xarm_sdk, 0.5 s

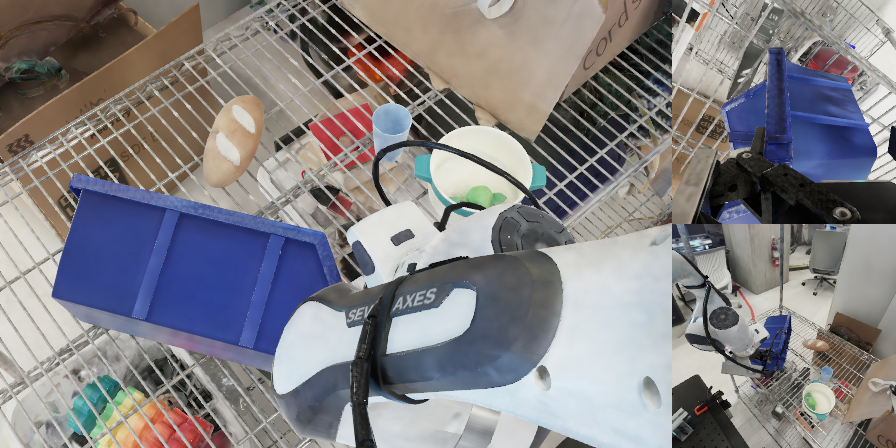R 542 160 99, 32 18 -93, -63 78 -7, 88. Camera 337 332 855, 38 -28 -88, -60 -80 0
arm.set_servo_cartesian([542.2, 160.3, 98.7, -175.9, 21.2, -139.7])
arm.set_gripper_position(850)

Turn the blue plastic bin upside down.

arm.set_servo_cartesian([550.6, 158.3, 95.1, -174.5, 21.6, -139.3])
arm.set_gripper_position(597)
